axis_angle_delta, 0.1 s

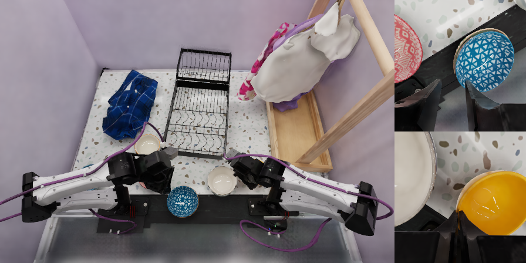R 97 -200 59, 35 15 -92, 72 -68 16, 4. L 46 125 124, 19 -39 -90, -44 -86 28, 34. Camera -178 4 944, 49 0 -87, 0 -100 0

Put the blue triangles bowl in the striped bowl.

right position: 0.2 0.1 -0.2; rotation: -0.29 -0.58 -0.77 0.9; gripper: 0.0
left position: 0.0 0.0 0.0; gripper: 3.5
